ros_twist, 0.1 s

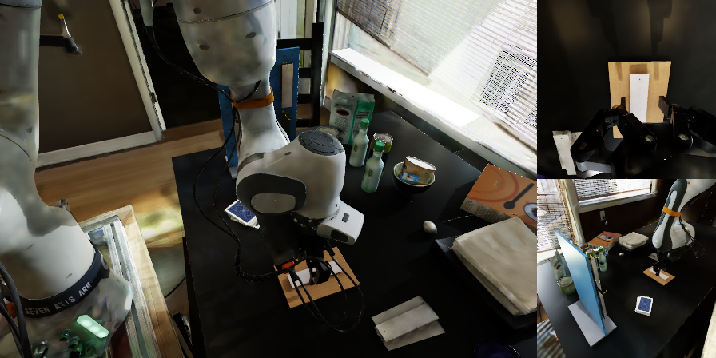R 417 -116 34, 0 -1 -100, 21 98 -1, 61. Camera 160 -400 626, 37 66 -65, 86 -51 -2

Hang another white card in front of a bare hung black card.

twist: {linear: {x: 0.001, y: 0.002, z: -0.012}, angular: {x: 0.00, y: 0.00, z: 0.00}}
gripper: {position: 0.062}
